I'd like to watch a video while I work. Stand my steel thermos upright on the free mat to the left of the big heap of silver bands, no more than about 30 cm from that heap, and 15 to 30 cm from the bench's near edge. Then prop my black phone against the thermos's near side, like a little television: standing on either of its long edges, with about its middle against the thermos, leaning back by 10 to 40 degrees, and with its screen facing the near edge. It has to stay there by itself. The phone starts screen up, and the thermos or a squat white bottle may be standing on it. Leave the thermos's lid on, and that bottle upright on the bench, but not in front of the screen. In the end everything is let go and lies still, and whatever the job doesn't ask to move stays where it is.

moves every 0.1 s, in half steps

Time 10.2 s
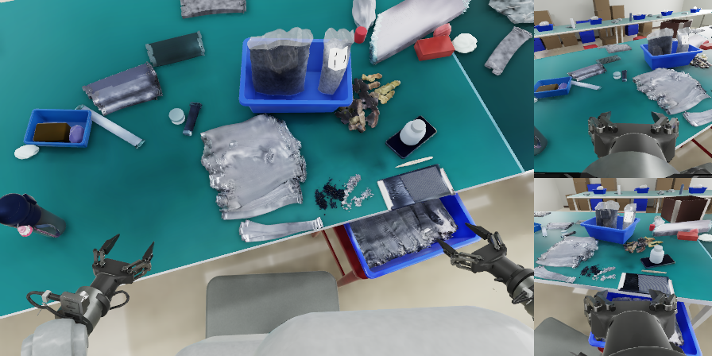C568 R614714302463560571590503544090e586693176 L419712297516557581598503479089e426671150

L478502500502498500500
L456506500502496498500
L436510499504492498500
L426510500506490501500e482486498
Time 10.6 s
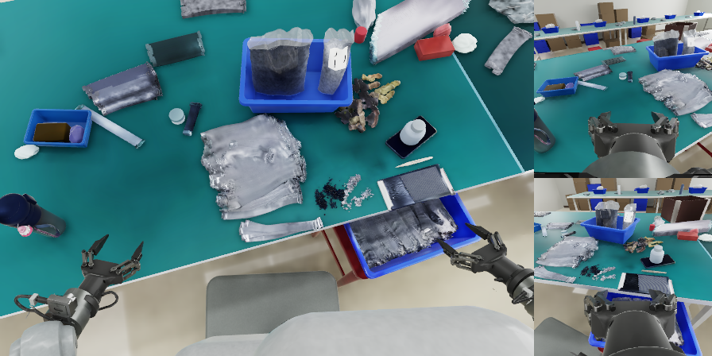C568 R614714302463560571590503544090e586693176 L412713298514555582598503481089e425672151

L434510496504492500500e476480498
L434514494502494500500
L430512496502492498500
L424512498504490498500
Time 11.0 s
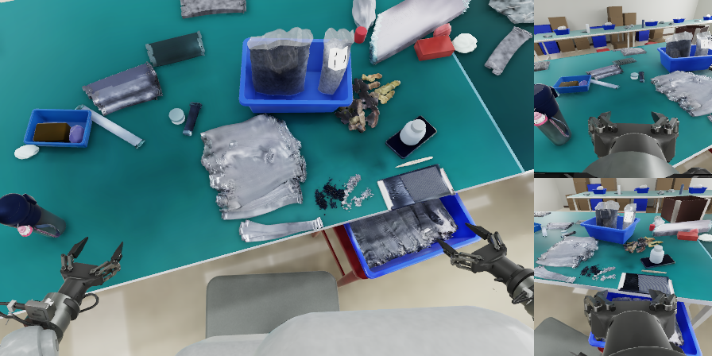C568 R614714302463560571590503544090e586693176 L397715297509552585599503487089e422670151

L426510500504492498500
L424512500504492498500e477500510
L426510500504492500500e477500510
L424514498504492500500
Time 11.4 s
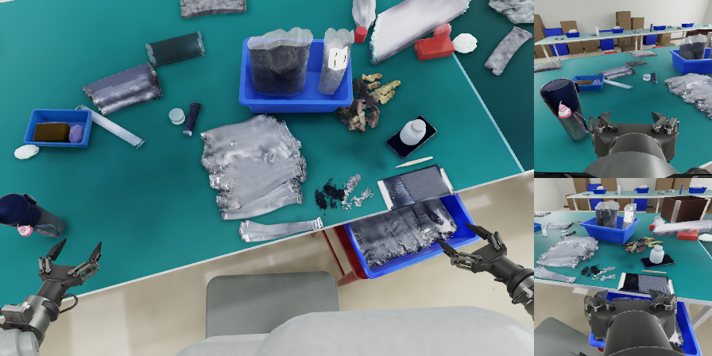C568 R614714302463560571590503544090e586693176 L382717297505549587600502493089e418671153

L426510502504492498500
L426510502504492498500
L426510502504494498500
L424512502502494498500
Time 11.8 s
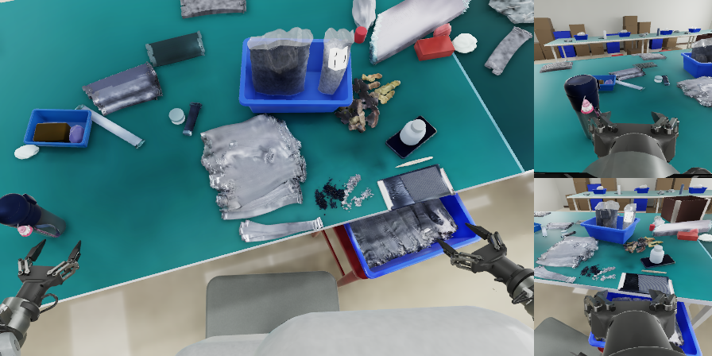C568 R614714302463560571590503544090e586693176 L368719298502547588600501497089e414673157

L425510504502492500500
L427510504504494500500
L425510506504494498500
L423512506502494498500
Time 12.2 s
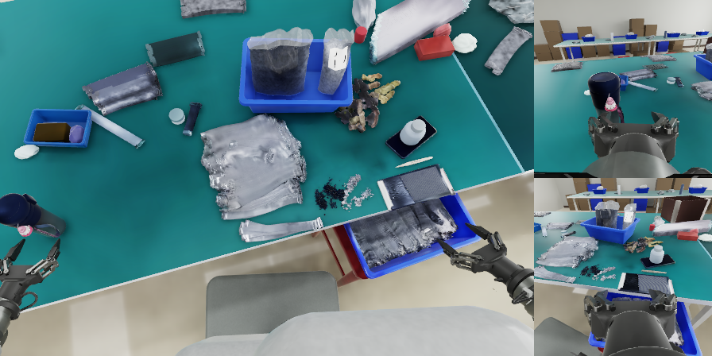C568 R614714302463560571590503544090e586693176 L353720299499545590600501501089e409675162

L456506502
L464506501
L463506505502498500500
L459506507
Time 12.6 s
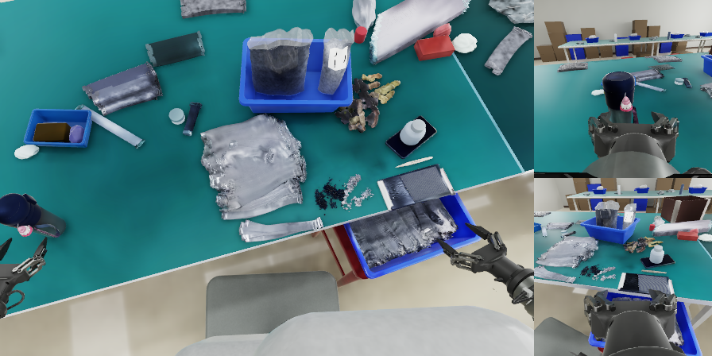C568 R614714302463560571590503544090e586693176 L345721300497544590600501503089e405675166

L468508503
L474504504
L480504502
L484504503500498500500
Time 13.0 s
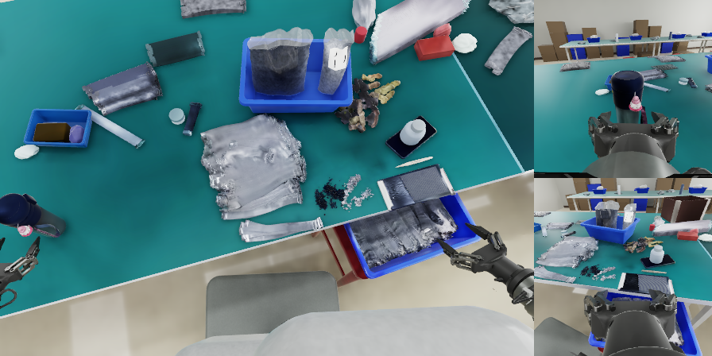C568 R614714302463560571590503544090e586693176 L340722301496544590600501503089e402675168

L486504503
L488502503
L488502501
L490502501
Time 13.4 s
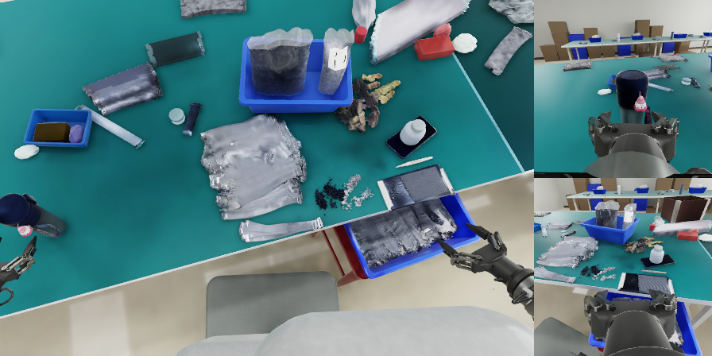C568 R614714302463560571590503544090e586693176 L338723301496544590600501504089e401675170

L490502501
L496500502
hold
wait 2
L507508513
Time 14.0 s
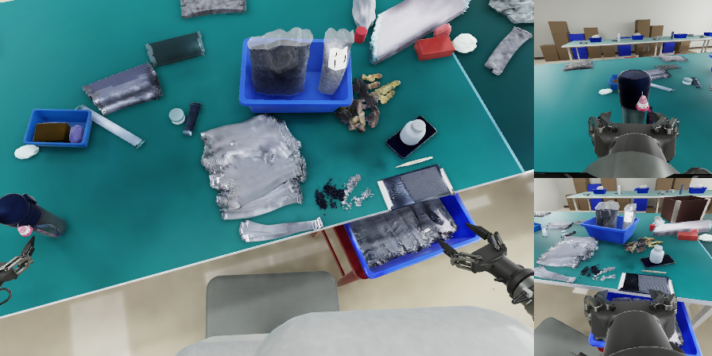C568 R614714302463560571590503544090e586693176 L337723302496544590600501504089e400675171

L510516525
L507522541
L502526550
L499526554
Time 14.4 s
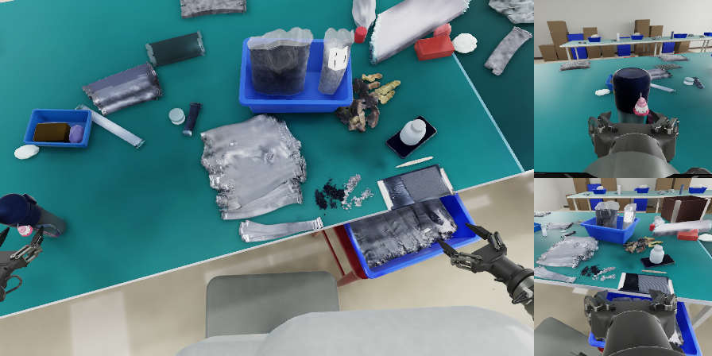C568 R614714302463560571590503544090e586693176 L338727310496544590600501504089e398678176

L498526552
L496522544
L497518536
L496514522
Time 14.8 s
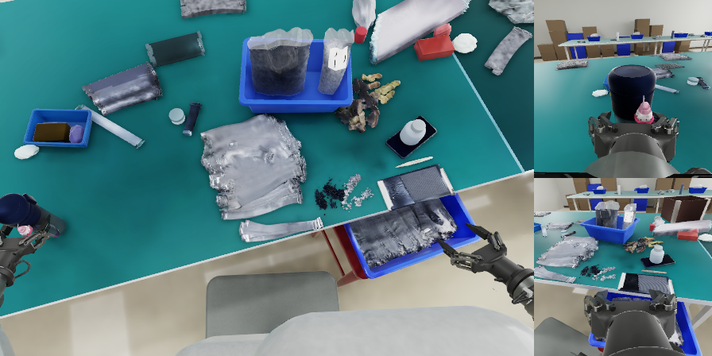C568 R614714302463560571590503544090e586693176 L338731318496544590600501504089e395680182

L497508514
L498504506500498500460
L498502504500498500460
L500500500500500500460
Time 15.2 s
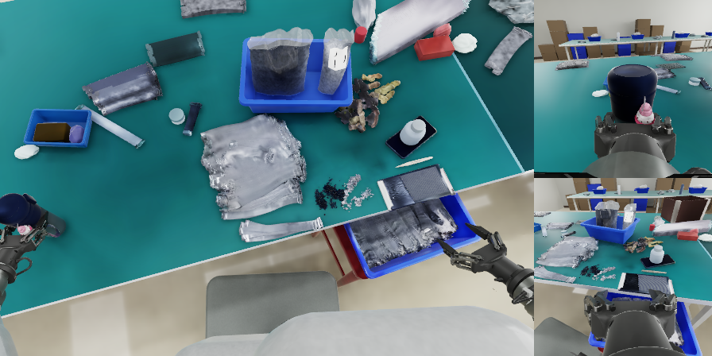C568 R614714302463560571590503544090e586693176 L338732320496543590600501504070e395681184

L500502500500500500460
L500502500500500500460
L500502500500500500460
L500496500
L502490500
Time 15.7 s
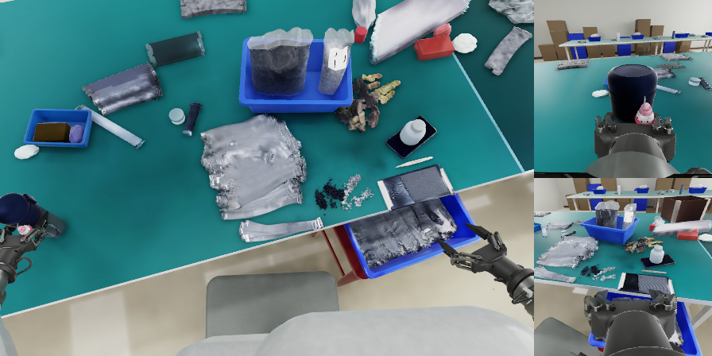C568 R614714302463560571590503544090e586693176 L338732320496544590600501505070e395681184

L504478500
L506466502
L503458506
L501452510
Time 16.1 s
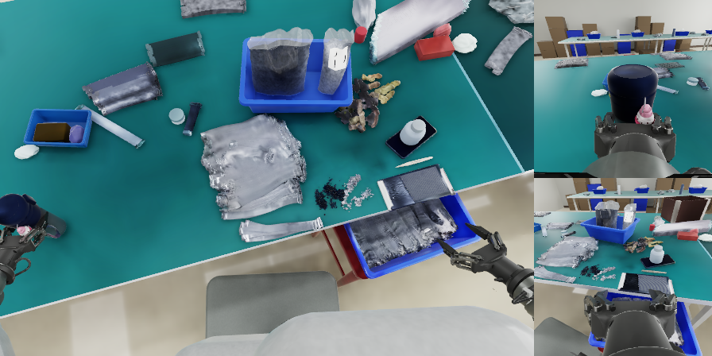C568 R614714302463560571590503544090e586693176 L339730319496545589600500505070e395680182

L499462510
L497472510
L495480508
L495480508
L495480508
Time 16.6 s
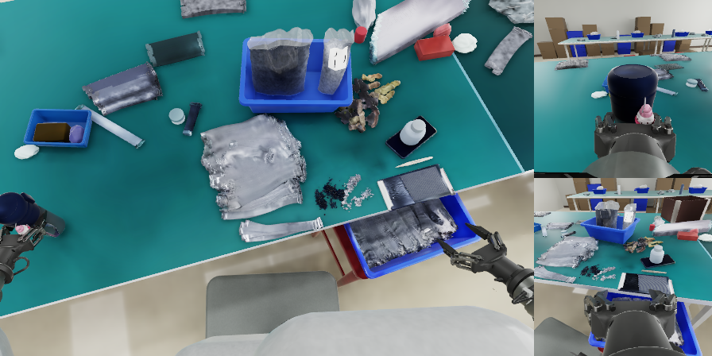C568 R614714302463560571590503544090e586693176 L339728319496545589600500504070e395679182

L495480508
L498484506
L500490504
L500494504
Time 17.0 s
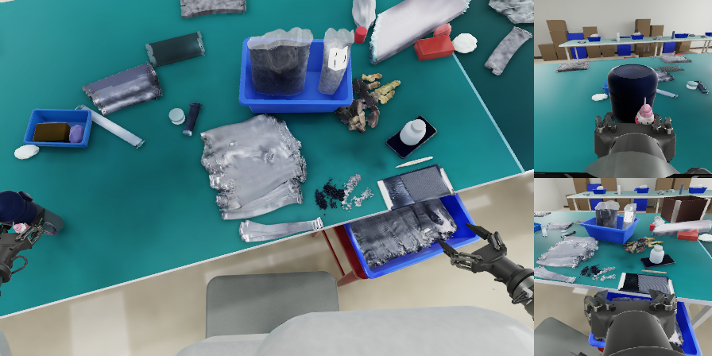C568 R614714302463560571590503544090e586693176 L339726320496544590600501504070e395679182

hold
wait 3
L516500505
L531500509500498500490
L555504513500498498490
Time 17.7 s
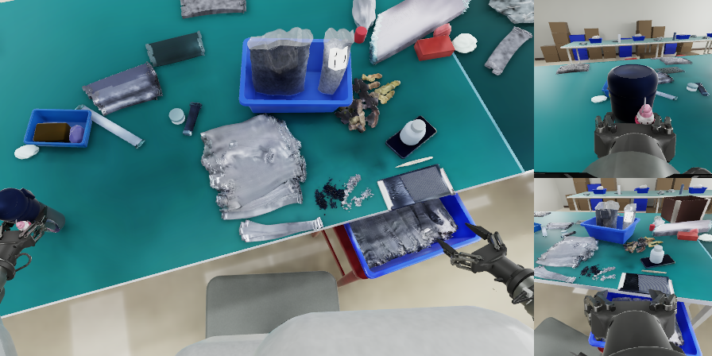C568 R614714302463560571590503544090e586693176 L342725321494543590600501506070e397681181

L569506516498496498490
L577504521
L580500523500498500490
L569500520
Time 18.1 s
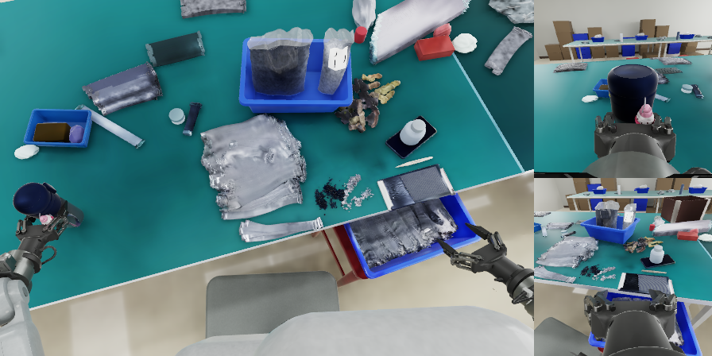C568 R614714302463560571590503544090e586693176 L355725325491544590600500510070e403685179

L573500520500498500490
L573500520
L580500523500498498490
L576500522
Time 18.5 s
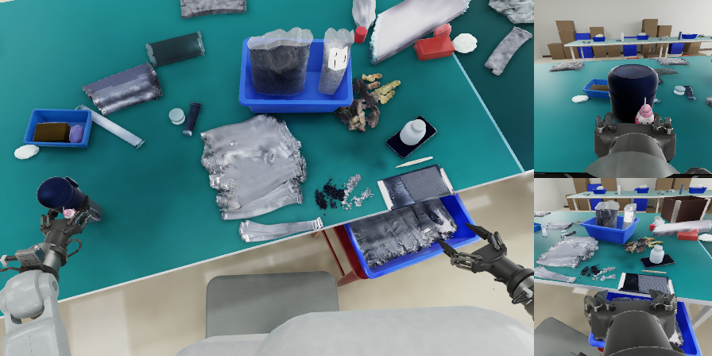C568 R614714302463560571590503544090e586693176 L367725328489544589599500512070e408688179

L578498523500498500490e518512500
L578500523500496500490e516510499
L581500521
L583502521500498500490
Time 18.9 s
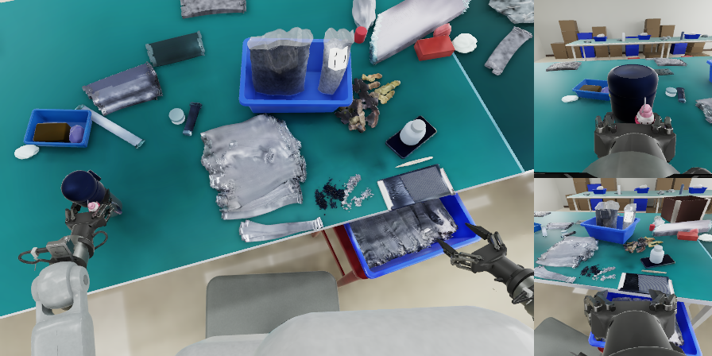C568 R614714302463560571590503544090e586693176 L382725333485544589599501516070e412691179

L576498522
L582498523500498498490e515516511
L578498523500496500490e511514513
L583500521
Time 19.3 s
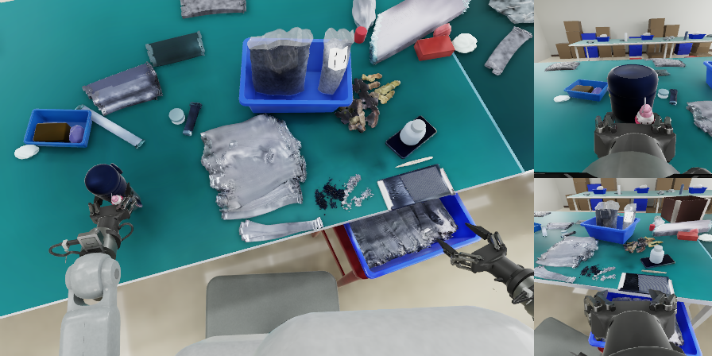C568 R614714302463560571590503544090e586693176 L396725337482544588598501520070e416695182

L583500521500498498490
L578498523
L580496523502498500490e514518525
L576496522502496500490e508516527
